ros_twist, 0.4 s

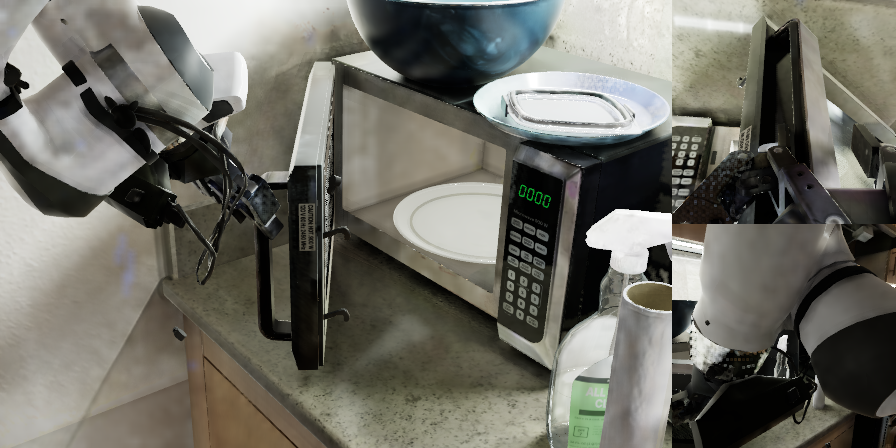R 554 373 205, 57 5 -82, -7 100 1, 50. Camera 78 -359 628, 56 70 -44, 78 -63 0

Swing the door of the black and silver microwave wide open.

twist: {linear: {x: -0.093, y: -0.124, z: 0.037}, angular: {x: 0.00, y: -0.01, z: 0.13}}
gripper: {position: 0.054}
